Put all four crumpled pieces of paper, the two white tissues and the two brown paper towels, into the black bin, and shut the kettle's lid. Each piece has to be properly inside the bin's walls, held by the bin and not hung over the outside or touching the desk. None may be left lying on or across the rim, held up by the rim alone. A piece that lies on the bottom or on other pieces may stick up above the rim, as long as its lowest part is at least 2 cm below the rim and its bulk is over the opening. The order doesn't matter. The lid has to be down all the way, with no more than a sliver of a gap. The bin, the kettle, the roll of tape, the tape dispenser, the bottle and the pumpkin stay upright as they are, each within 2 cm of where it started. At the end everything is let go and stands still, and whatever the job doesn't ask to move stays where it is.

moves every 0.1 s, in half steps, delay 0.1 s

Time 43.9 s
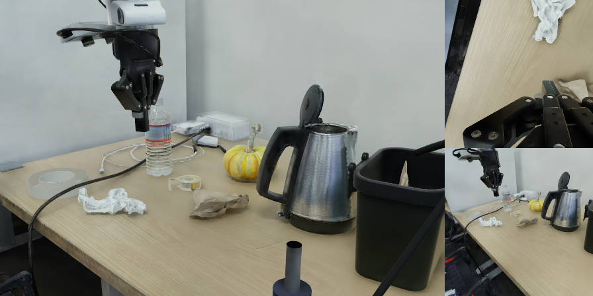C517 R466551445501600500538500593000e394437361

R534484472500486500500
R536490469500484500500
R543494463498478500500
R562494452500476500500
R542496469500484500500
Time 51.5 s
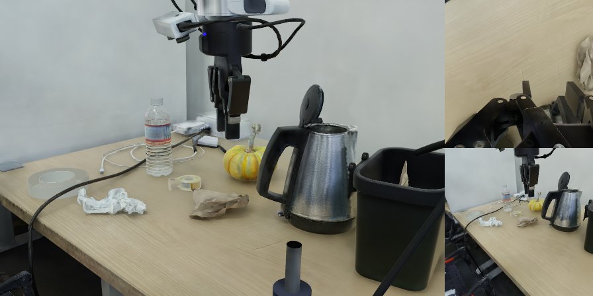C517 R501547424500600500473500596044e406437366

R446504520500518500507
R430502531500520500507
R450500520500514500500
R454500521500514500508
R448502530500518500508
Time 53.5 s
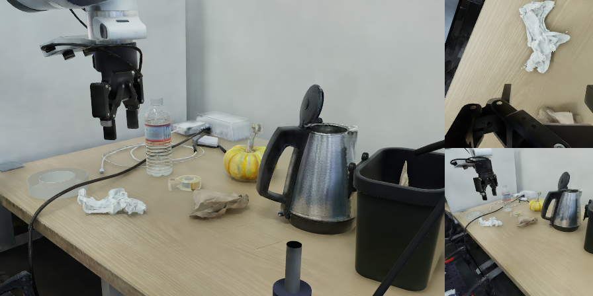C517 R453558456501600500530500595080e395437368

R494534506500512500508
R491542507500510500506
R496532506500508500500
R500522504500506500500
R498518504500506498500
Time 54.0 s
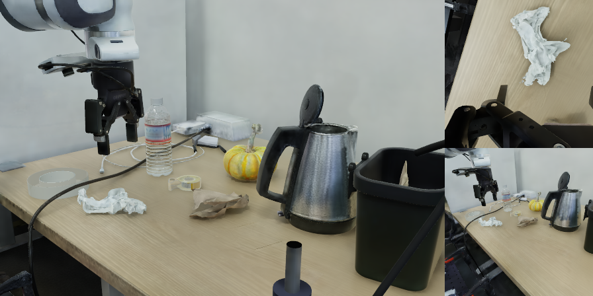C517 R451566458500600500539500592087e398437373

R496518504
R498516502500504498500
R500516500
R500518502500504500500
R500514502
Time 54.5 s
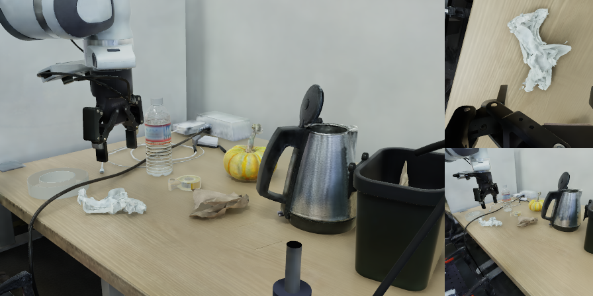C517 R450570458500600500542500591087e399437375

R500506502
hold
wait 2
R502530502
R502560506
R502562506500498500500
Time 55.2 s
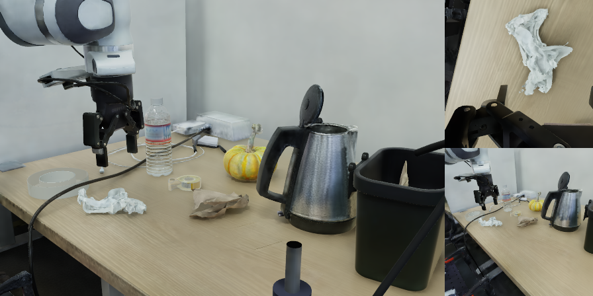C517 R450574459500600500543500590087e402437378

R504554506
R504544504
R500552504
R500536502
R502522500
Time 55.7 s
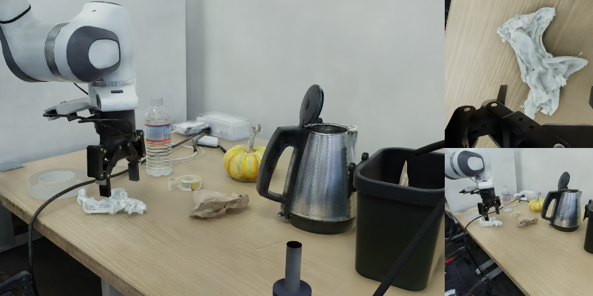C517 R450588460500600500542500591087e412439389

R502518500
R500528500
R502526500
R502518500
R502514502
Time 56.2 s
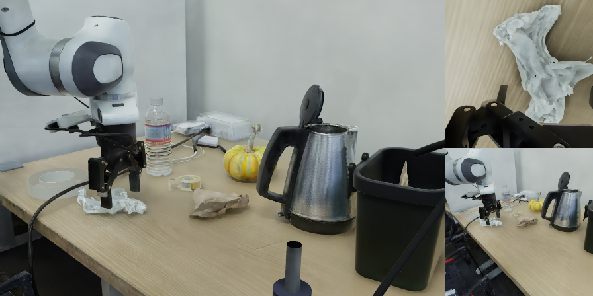C517 R450593460500600500542500591087e416441393

R500516502
R502516502
R502514500
R502508500
R500504502
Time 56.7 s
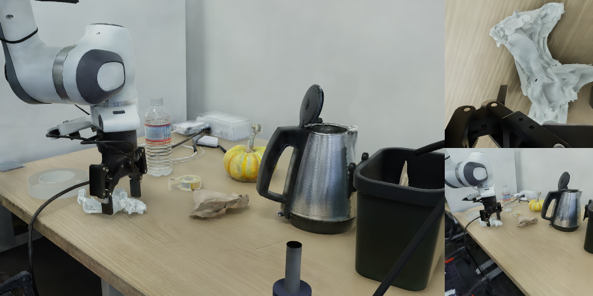C517 R451596460500600500542500591087e418442395

hold
hold
hold
hold
hold
